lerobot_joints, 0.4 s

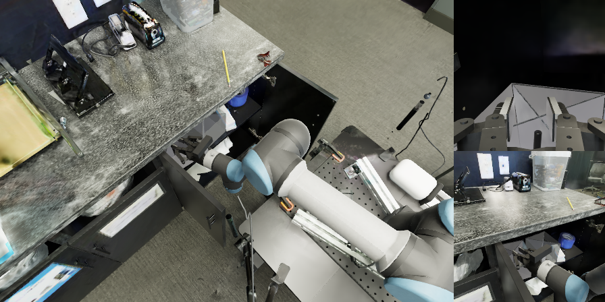R joints -172 6 65 -240 -79 2, 775 288 197, 93 31 -19, 30 -95 -8, 29. Camera 225 490 1231, 34 -29 -89, -64 -77 0
{"j1.pos": -172.1, "j2.pos": 6.1, "j3.pos": 65.1, "j4.pos": -240.1, "j5.pos": -79.5, "j6.pos": 2.4, "grip.pos": 34}

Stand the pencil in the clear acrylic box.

{"j1.pos": -168.2, "j2.pos": -7.7, "j3.pos": 80.3, "j4.pos": -228.6, "j5.pos": -97.8, "j6.pos": 14.5, "grip.pos": 34}
